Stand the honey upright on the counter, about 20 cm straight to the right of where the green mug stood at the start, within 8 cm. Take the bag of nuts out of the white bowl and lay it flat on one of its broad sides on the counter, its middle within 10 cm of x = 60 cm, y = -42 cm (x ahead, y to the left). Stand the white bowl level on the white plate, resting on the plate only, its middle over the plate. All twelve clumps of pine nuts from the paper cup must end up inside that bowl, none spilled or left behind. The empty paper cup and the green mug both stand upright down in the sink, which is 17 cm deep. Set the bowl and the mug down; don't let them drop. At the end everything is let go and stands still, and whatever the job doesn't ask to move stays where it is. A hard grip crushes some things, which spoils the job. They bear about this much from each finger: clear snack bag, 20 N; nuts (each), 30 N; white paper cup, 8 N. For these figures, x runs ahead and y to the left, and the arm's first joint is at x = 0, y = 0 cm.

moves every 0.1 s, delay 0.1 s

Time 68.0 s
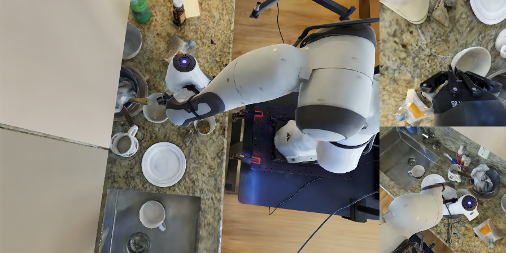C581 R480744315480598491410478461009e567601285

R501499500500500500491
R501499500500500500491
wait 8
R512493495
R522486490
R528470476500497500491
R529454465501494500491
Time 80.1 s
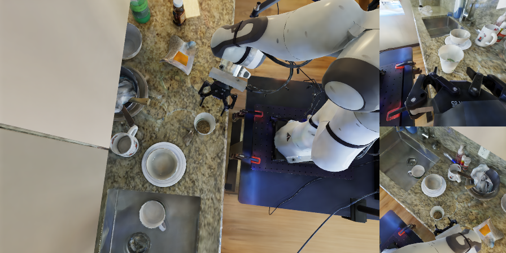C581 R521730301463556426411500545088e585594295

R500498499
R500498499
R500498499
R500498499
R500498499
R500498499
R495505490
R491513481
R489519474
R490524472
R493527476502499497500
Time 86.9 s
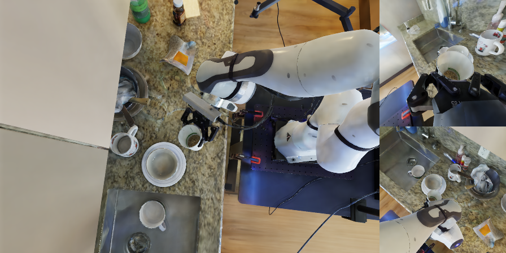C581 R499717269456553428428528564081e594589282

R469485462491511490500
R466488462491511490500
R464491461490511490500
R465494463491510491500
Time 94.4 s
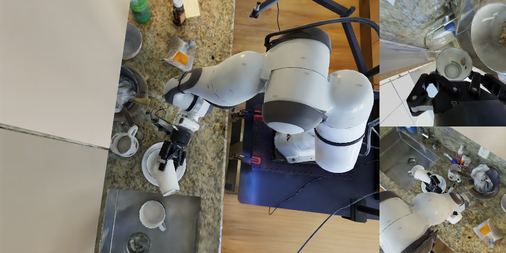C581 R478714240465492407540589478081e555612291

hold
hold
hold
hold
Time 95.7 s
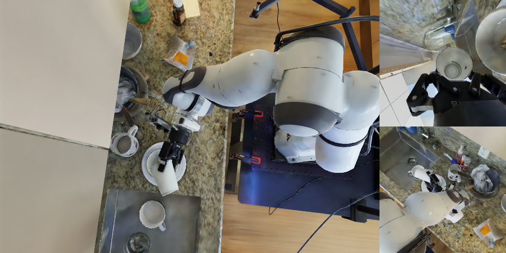C581 R477711240466501406531595490081e560607288

R503493485523492516500
R501499478522490516500
R499509467521488516500
R496516460520487517500
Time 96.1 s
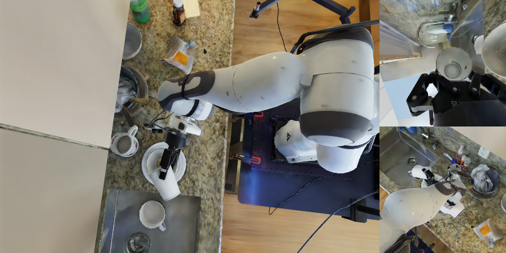C581 R478707235472516405516598512081e567600283

R493521457518488516500
R491524456516488515500
R490526457514489515500
R489528458513489514500
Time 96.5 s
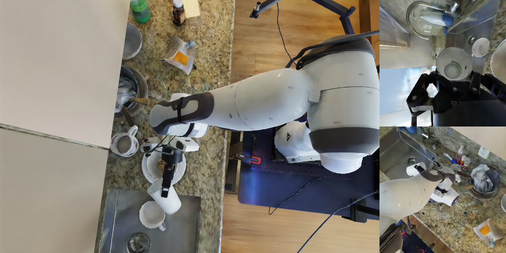C581 R478710222481529406498595530081e568599277

R487531458512489514500
R486534458511489514500
R486535458510489514500
R486537457510489514500
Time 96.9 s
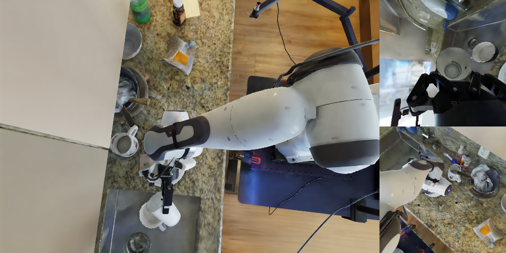C581 R477715209487538408481590540081e565601272

R486538457509489514500
R486538457509490514500
R486538457509490514500
R486538458508490515500
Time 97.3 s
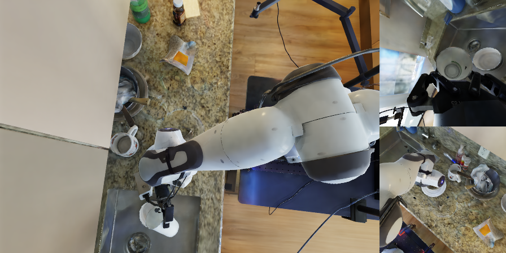C581 R475722197491545411465582545081e560605267

R486539457508489515500
R486540457507489515500
R487541458507490515500
R488542459507490515500
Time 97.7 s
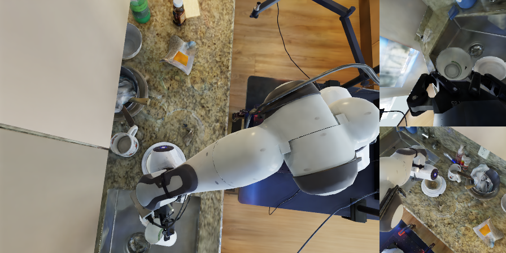C581 R473729184494550414448572546081e556610261

R488542459506491516500
R489542457506491516500
R489542456505491516500
R489542456504491516500
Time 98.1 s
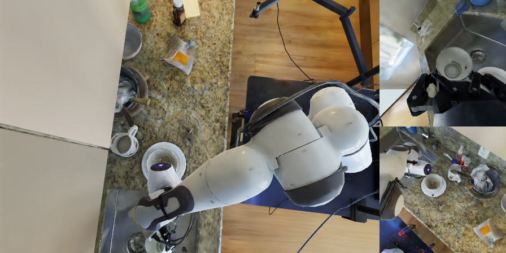C581 R472737173495555417433560544081e551616255

R489543455504491516500
R488544456503492516500
R488544455503492516500
R489545455502493516500
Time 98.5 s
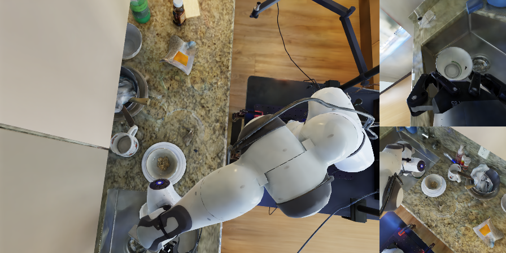C581 R471745161495558419419546537081e548624248

R489545455502493517500
R490545457501493516500
R490546458501493517500
R490548459500493517500
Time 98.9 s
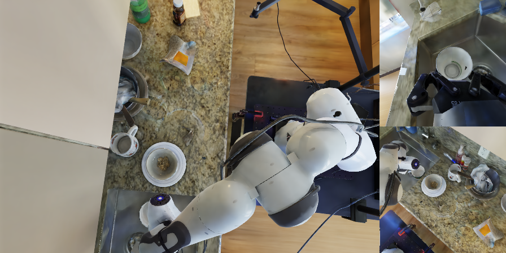C581 R470753149494559420409531529081e545633241

R490550460500492518500
R490553462500491518500
R491544472499495513500
R492545480499496511500
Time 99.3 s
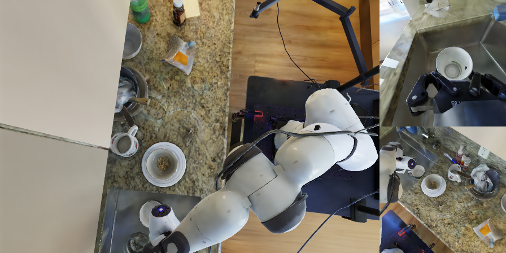C581 R469762138494559419403514518081e543644236

R493544487499497510500
R493543490499497509500
R495541491499498508500
R497538491499499507500
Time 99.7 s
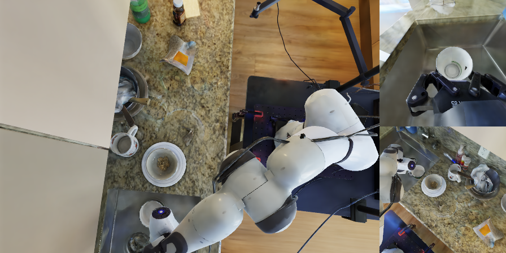C581 R467770135493558419401505512081e542653233

R499531492499500504500
R499528493
R500526495
R500526496
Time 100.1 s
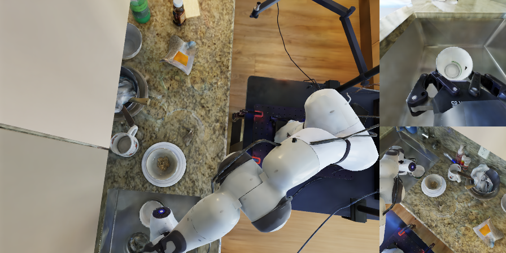C581 R467774134493557418400501510081e542659232

R501527497
R502528497
R503527497
R503525497
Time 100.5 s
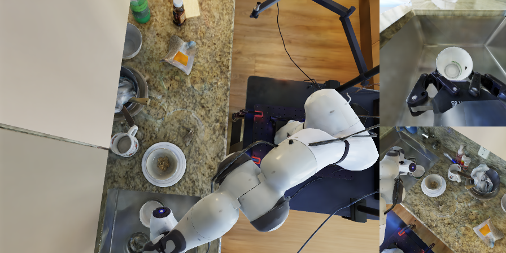C581 R466777133492557418400501510081e542661232

R503522498
R503519498
R503518498
R503518498
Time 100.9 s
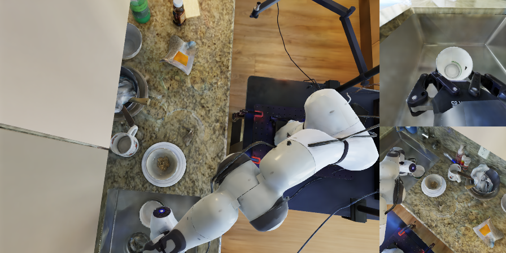C581 R466778133492557418401501510081e542663232

R504518498
R503517499
R502513499
R499506500
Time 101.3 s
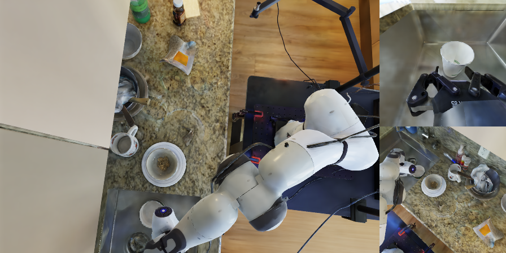C581 R467782133492556418401501510081e542665231

R498500500
R497497500
R499497500
R501498501
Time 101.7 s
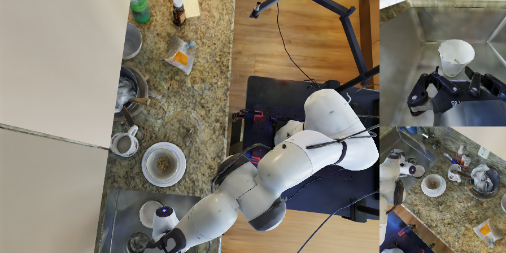C581 R467783133491556418401500511081e542667231

R502499501
R502499501
R502499501
R502499501
R502499501
R502499501
R503490513500500500507
R505480525500500500507
R506470536500500500505
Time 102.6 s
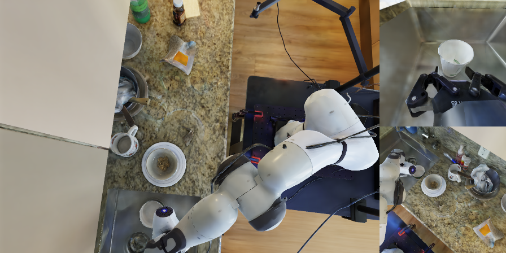C581 R466783133490557418401500512085e542665231

R507462543
R511454547502492503500
R517448548505485506500
R524446552507479508500
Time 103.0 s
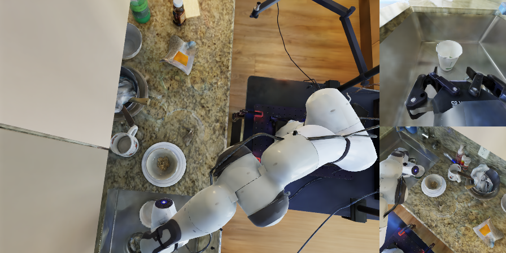C581 R465774144489558419401497511088e540654237

R529447557508475509500
R533450563509474509500
R536453568509473509500
R535459564508475507500
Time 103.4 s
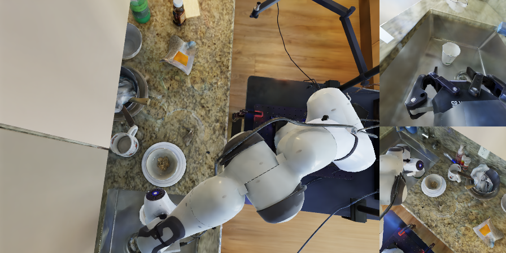C581 R468761158498564423402485490088e543637243

R534464559507478506500
R531469552506480505500
R530472549506480505500
R528473548506480505500
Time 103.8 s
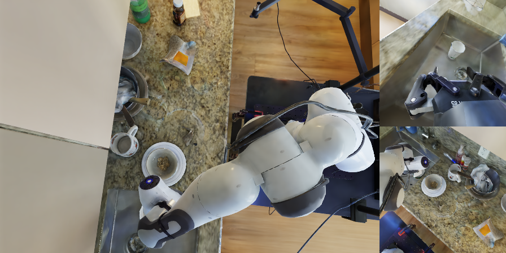C581 R473751174507570429407478470088e548623249

R526473548505481505500
R525473549505481505500
R525474550504481505500
R525474550504481505500
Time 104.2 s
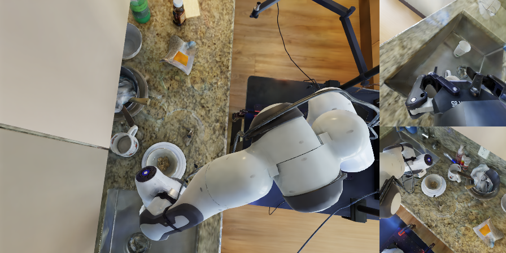C581 R478745186513575435415474453088e553615253

R524475551504481506500
R524475551504481506500
R523476551504481505500
R523477551504481505500
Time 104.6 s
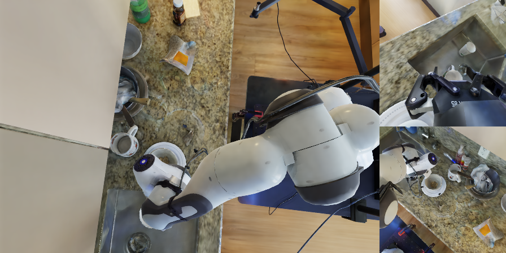C581 R481739200516579441427470439088e558609258

R522478552504481505500
R521479552504481505500
R521480552503481505500
R520481553503481505500
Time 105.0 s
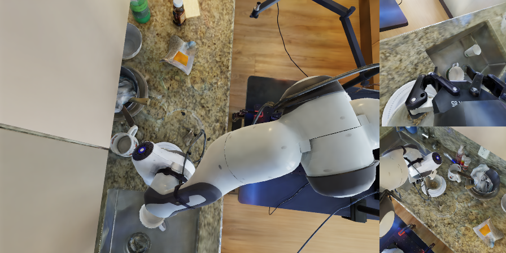C581 R485734214519583447440468427088e563604262

R519482553503481505500
R518483553504481505500
R517484553504481504500
R517485553504481504500
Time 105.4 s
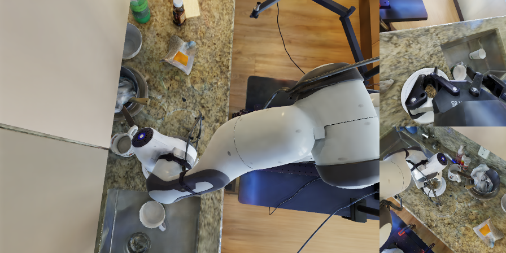C581 R487731228521586454456466417088e567600266

R516486554503481504500
R515487554503481504500
R514487555503481504500
R513488555503481504500
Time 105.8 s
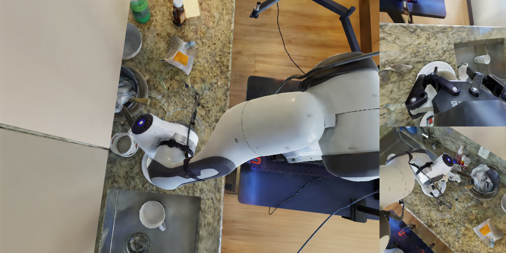C581 R489728242523589460473466410088e570598269

R512488555504481504500
R511489555504482504500
R510490555504482504500
R510491554503482503500
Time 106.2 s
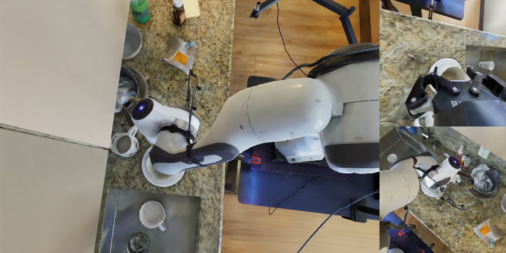C581 R490727257522592467491468406088e572597273

R509491555503482503500
R508492555503482503500
R507492555504482503500
R506492555504482503500
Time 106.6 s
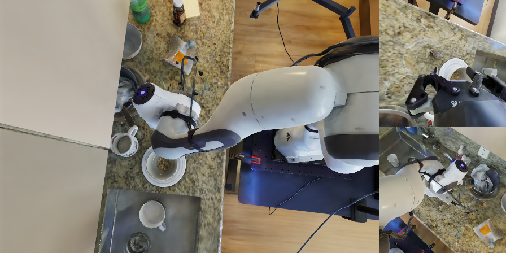C581 R490726272521594473508471405088e574596275

R504493555504482504500
R501493556504482504500
R499494557504482505500
R496495557504482505500
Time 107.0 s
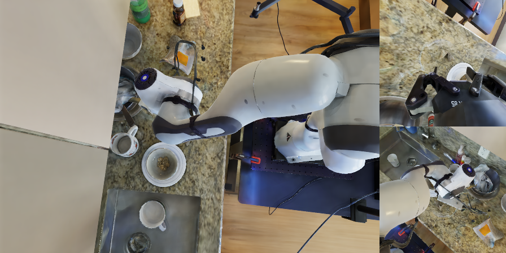C581 R491725286521595479525474407088e574596278

R494496557504483505500
R493497557504483505500
R492500558504482505500
R491502558504482505500
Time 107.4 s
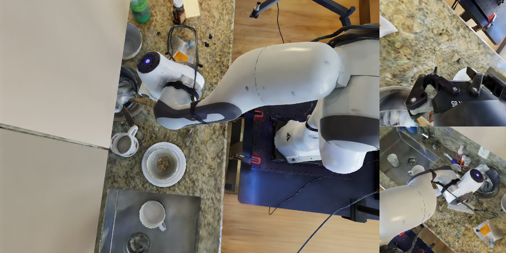C581 R490725301517597483541478412088e575596281

R491505559505482505500
R490507560505482505500
R490508558505482504500
R490510558504482504500
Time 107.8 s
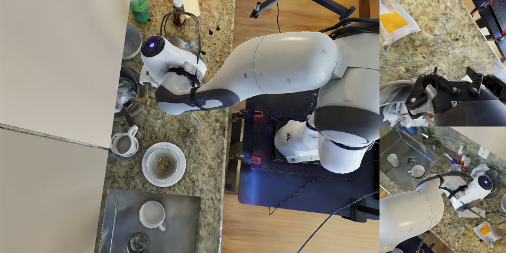C581 R489725315512599488557483419088e574597284

R489511558504482504500
R489512559504481504500
R490516558505481504500
R490517554505482504500
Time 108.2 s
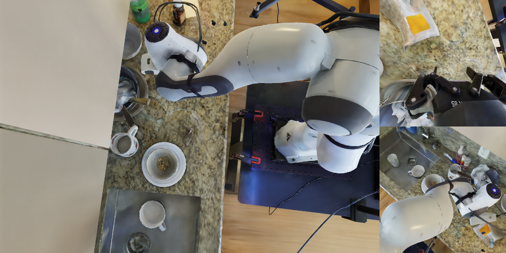C581 R486728329507599491570489430088e571599288

R491518548505483503500
R492516541504485502500
R493511529503489501500
R493511524503491501500
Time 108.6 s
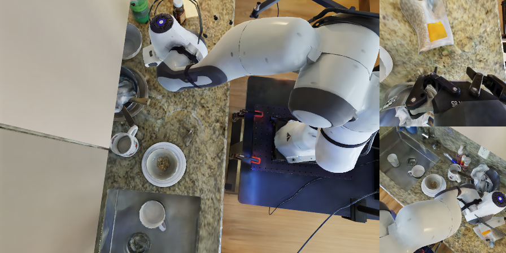C581 R485732341503600495580495440088e568602291

R493510521503492501500
R494510519503492501500
R495510519503493500500
R496510518502494500500
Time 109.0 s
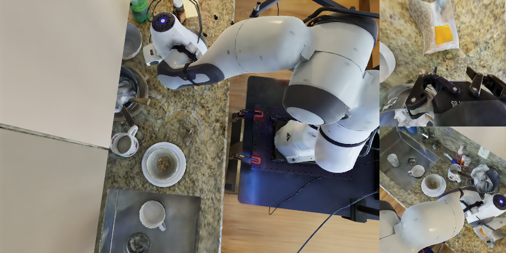C581 R484735345501600497584498445088e566603293

R496509518502494500500
R496509517502494500500
R496509517502494500500
R496507514502495500500
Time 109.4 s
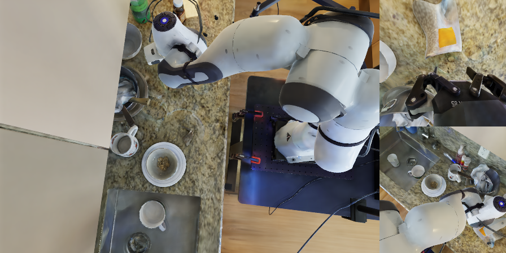C581 R484737348500600498586499449088e565604294

R496505512502496500500
R496504510501497499500
R497503509
R497502509
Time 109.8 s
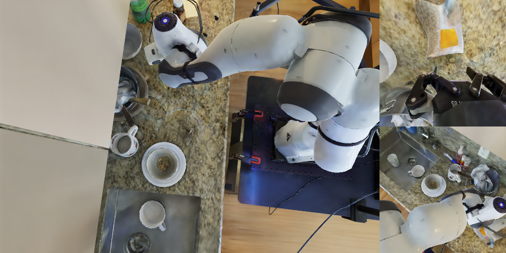C581 R484738349499600499587500451088e565605295

R497502509
R498502508
R500502505
R501501502
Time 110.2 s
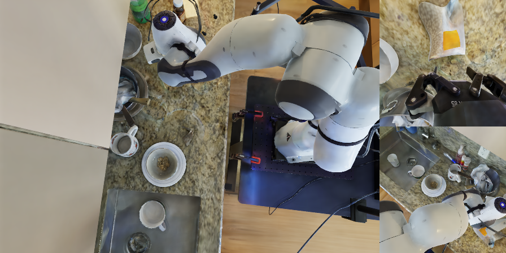C581 R483738351499600500588501452088e564606295

hold
R502499498
R502498498
R501498499
